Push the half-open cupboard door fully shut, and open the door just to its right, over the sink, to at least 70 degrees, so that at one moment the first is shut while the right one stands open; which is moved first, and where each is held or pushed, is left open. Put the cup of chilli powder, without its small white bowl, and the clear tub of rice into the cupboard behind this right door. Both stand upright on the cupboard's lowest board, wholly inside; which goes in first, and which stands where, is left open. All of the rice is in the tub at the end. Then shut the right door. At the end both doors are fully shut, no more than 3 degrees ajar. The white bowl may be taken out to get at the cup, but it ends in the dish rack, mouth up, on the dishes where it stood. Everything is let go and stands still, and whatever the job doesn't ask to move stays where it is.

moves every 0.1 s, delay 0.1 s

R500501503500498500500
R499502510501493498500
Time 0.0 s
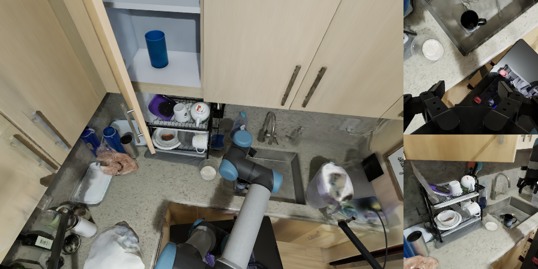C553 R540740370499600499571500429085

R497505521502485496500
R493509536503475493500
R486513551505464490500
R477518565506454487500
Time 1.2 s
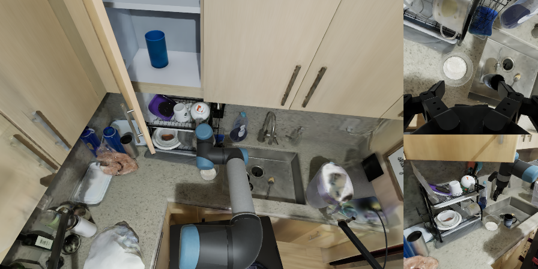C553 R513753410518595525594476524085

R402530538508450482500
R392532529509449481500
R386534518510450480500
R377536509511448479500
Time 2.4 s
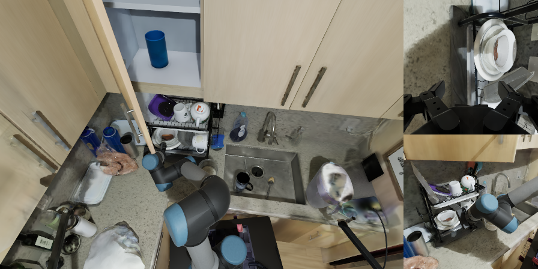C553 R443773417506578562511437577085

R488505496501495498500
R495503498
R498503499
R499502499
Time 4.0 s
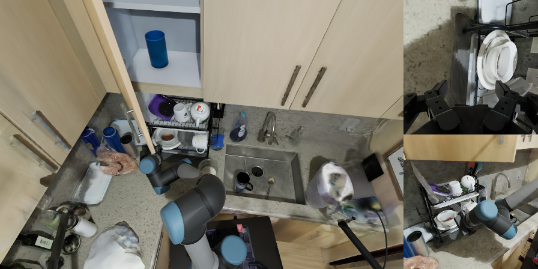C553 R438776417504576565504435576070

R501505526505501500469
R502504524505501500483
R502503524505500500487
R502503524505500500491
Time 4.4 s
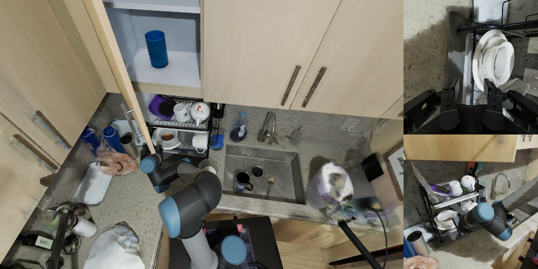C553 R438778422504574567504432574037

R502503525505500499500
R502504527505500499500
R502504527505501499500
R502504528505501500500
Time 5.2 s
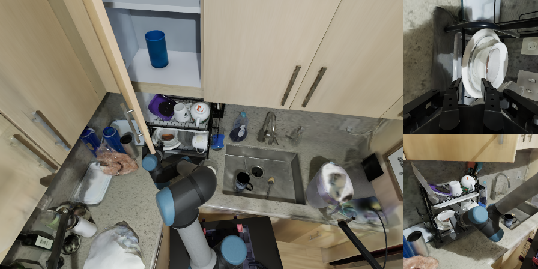C553 R438781433504569572504427569032

R502504527505500499500
R502504527506501499500
R502504527506501500500
R502503524505501500500
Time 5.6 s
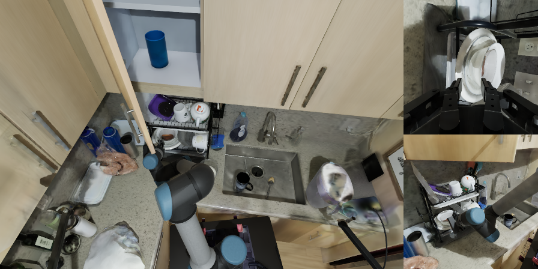C553 R438783438504566575503425566032

R503505524
R503506524501500500500
R504507524499500500500
R504508525497500500500
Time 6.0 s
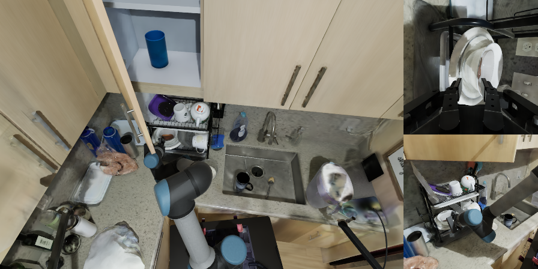C553 R438784443504564577504423564032

R504509525497500500500
R503509525496501500500
R503507521497501500500
R503509520
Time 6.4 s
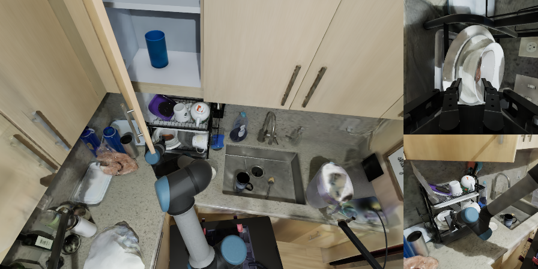C553 R438787448504566575503425566032

R503510519
R503508515
R502507513
R502505510
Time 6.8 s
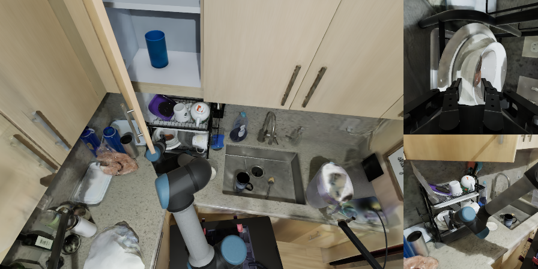C553 R439789452505567574504426567032

R502503508
R502501507
R502500506501500500468
R501499505501500501468
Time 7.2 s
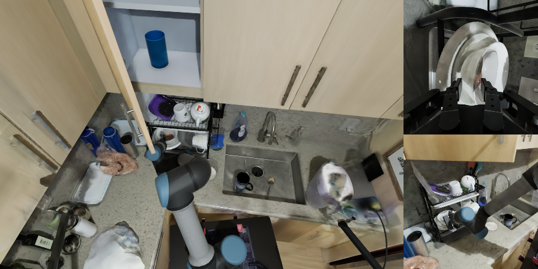C553 R439791453505567574504426567032

R501498504501500501468
R501497504
R501497503500500500476
R502498503500500500490
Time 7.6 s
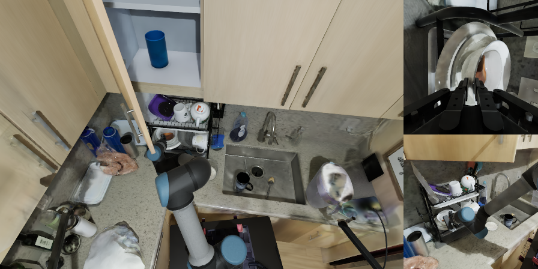C553 R439791454504567574504426567008

R501498502500500500495
R501498502500500500495
R500498501500500500495
hold
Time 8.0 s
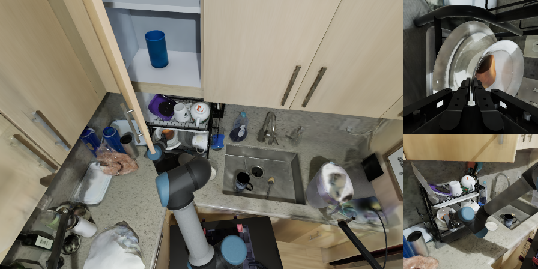C553 R439791454504567574504426567005

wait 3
R499494496
R499489492
R499485489
R499487488
R499489485
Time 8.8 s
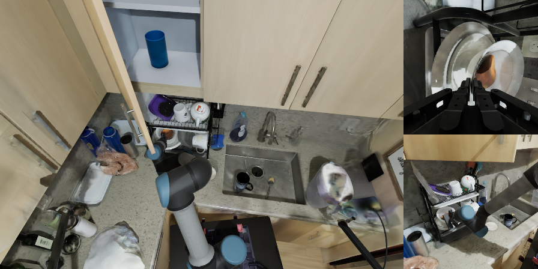C553 R439788454504567574504426567005

R499492484
R499494483
R498495483
R498496483
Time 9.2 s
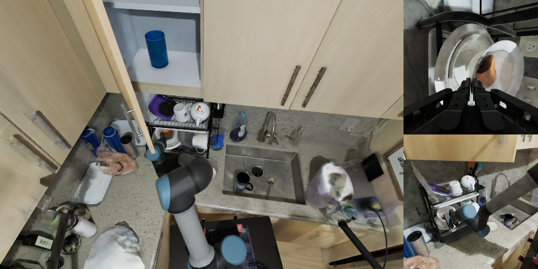C553 R439785451504567574504426567005

R498496484
R499497485
R499494484
R499492483
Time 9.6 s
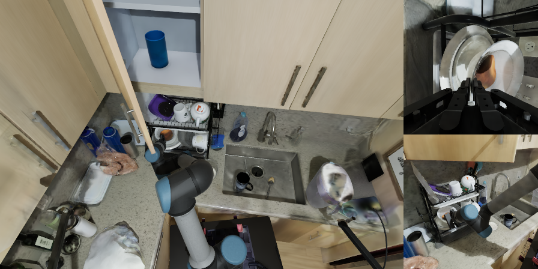C553 R439784448504567574504426567005

R499489481
R498488481
R499491484
R499495488
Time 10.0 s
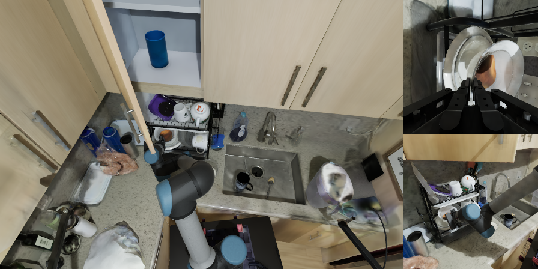C553 R438781444504567574504426567005

R499498492
R500501495
R500502496
R500502497
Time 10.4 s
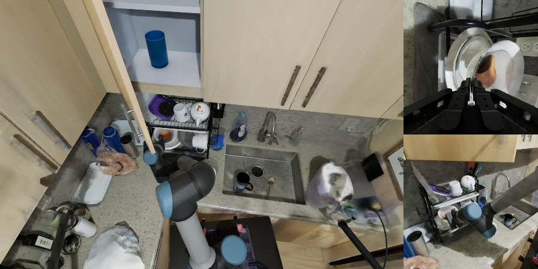C553 R438780442504567574504426567005

R500502498
hold
hold
hold
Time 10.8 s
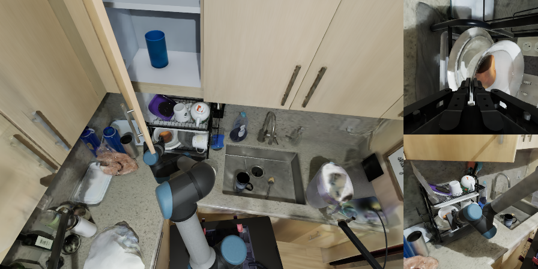C553 R438780441504567574504426567005

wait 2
R497500490498500500495
R490502460492500501495
R484506422485499502495
R482509386478500503495
R486509400481500502495
R491510392480500502495
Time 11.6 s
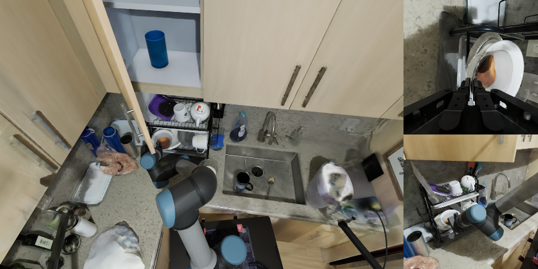C553 R435781427503574567505433574005

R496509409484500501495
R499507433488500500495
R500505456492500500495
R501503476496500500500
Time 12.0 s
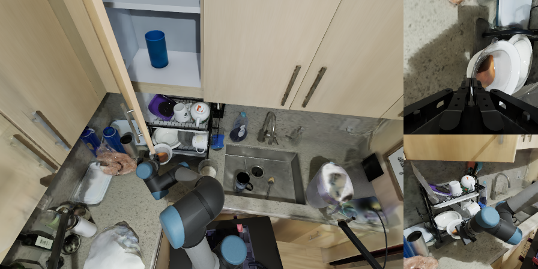C553 R435783405503583556505444583002

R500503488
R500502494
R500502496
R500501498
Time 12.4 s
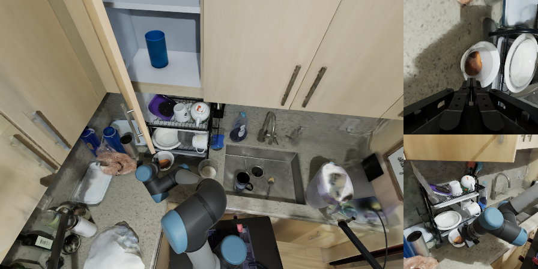C553 R435784401503584554505446584001

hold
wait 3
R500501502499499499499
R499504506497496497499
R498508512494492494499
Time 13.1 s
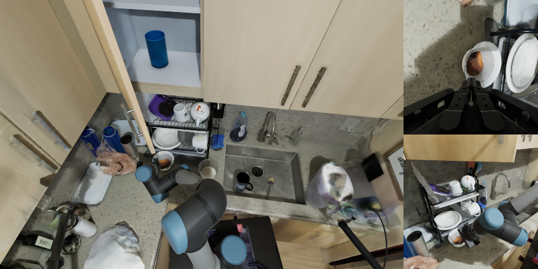C553 R435784400503584554505446584001

R496512520490487492499
R496517528486481489499
R496520534482476488499
R497523538479471487499
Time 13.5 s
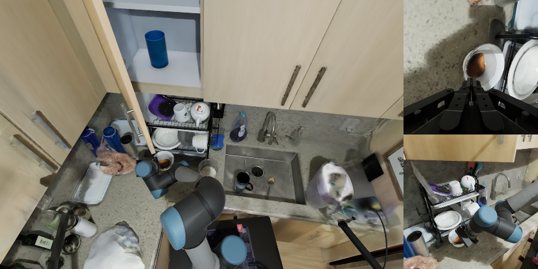C553 R434787403504588548493453588001

R499524541477468488499
R501524542475465489499
R503523542475464492499
R505521540475465494499
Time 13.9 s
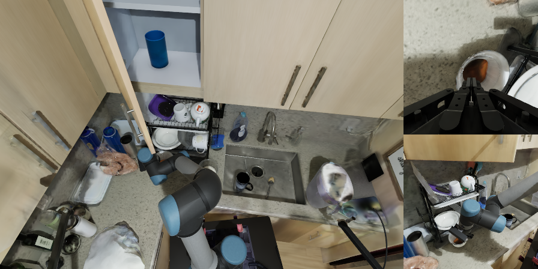C553 R433792412504595532466472589001

R506518537476466497499
R507515534479469499499
R508512529481473501499
R507509524485478502499
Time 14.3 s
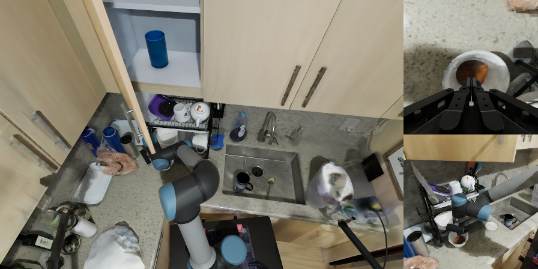C553 R434797420502599513440491580001

R506507518489484502499
R504505513493490502499
R503503509496494501499
R502502506498497501499
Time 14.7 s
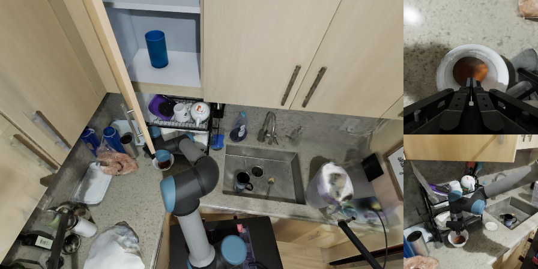C553 R435799424499600502429498570001

R502501505
R501501504
R501501504
R501501503
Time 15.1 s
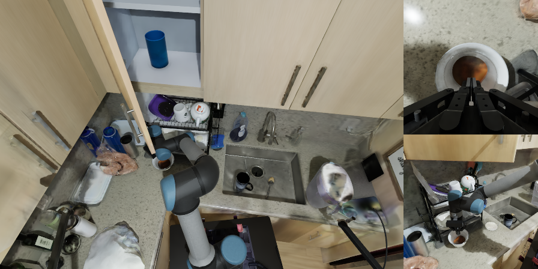C553 R435799425499600501427498569001

R501501502
hold
hold
hold
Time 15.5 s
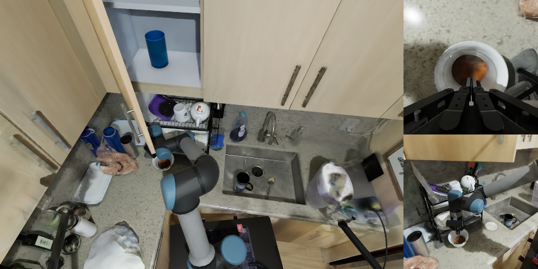C553 R435799426499600501428498569001

hold
R499505500500500500537
R500511500500500500537
R500517500500500500537
R500522499500500500537
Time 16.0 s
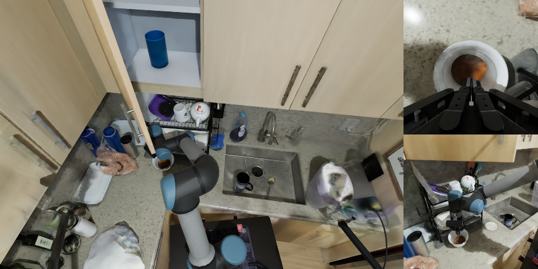C553 R435800426498600501428498569005

R500525499500500500529
R501521498500500499515
R501522498
R501522498
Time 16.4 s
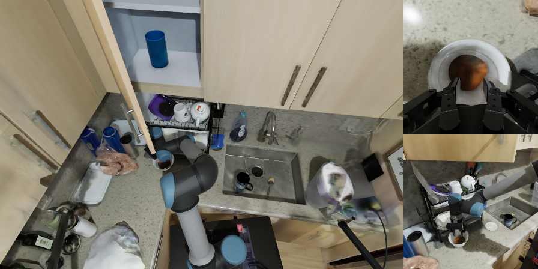C553 R435805427498600501428498569038

R501524498
R501526497
R501527497
R500522497
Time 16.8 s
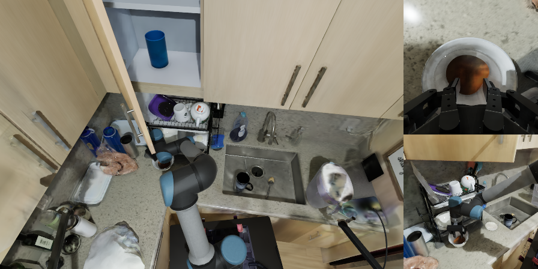C553 R435810427499600501428498569038

R500518497
R500515497
R501511497
R501509497
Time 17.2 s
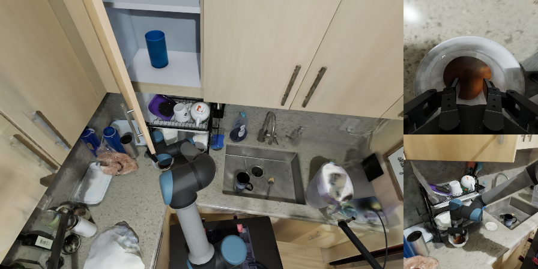C553 R435814427499600501428498569038

R501506497500500500540
R501504497500500500540
R500503497500500500540
R500503497499500500540
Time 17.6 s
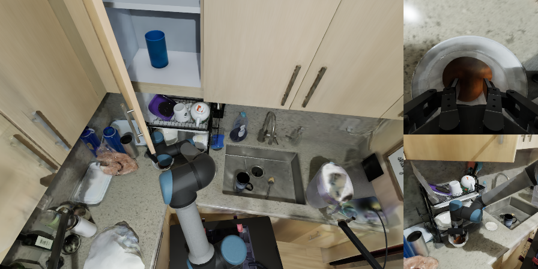C553 R435815427499600502428498569042

R500502497499500500539
R500502498499500500525
R500501498499500500520
R500501498500500500520
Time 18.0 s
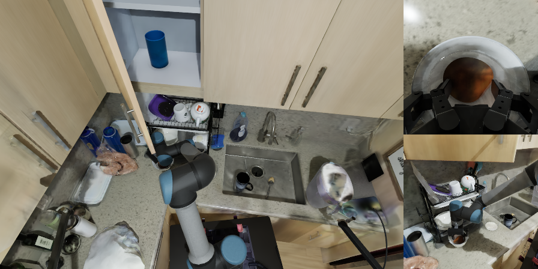C553 R436815426499600501428498569065

R500501498500500500520
R500501499500500500520
R500501499500500500520
R500501499499500500520
R500501499499500500520
R500498499499500500520
R500495499499500500520
R500489497499500500520
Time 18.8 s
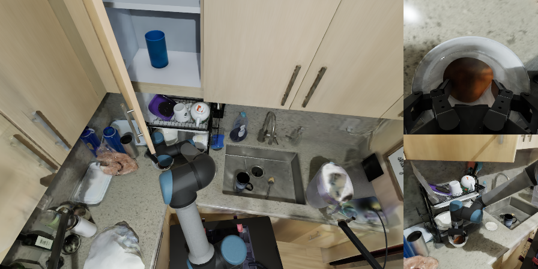C553 R436816426498600501428498569065

R500483496500500500520
R499478496500500500520
R499474496501500500520
R499473495501500500520
